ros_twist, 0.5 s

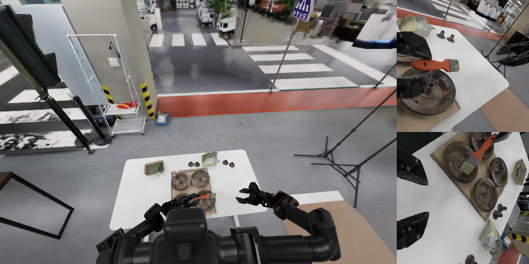R 353 -358 155, 45 54 -71, 77 -64 -1, 50. L 348 -72 150, 40 -78 -48, -71 7 -70, 22. Camera -67 -39 1278, 69 -4 -73, -5 -100 0

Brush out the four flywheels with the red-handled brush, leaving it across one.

right_twist: {linear: {x: -0.001, y: 0.000, z: 0.000}, angular: {x: 0.00, y: 0.00, z: 0.00}}
right_gripper: {position: 0.050}
left_twist: {linear: {x: 0.030, y: 0.013, z: -0.092}, angular: {x: -0.74, y: 0.93, z: 0.58}}
left_gripper: {position: 0.000}
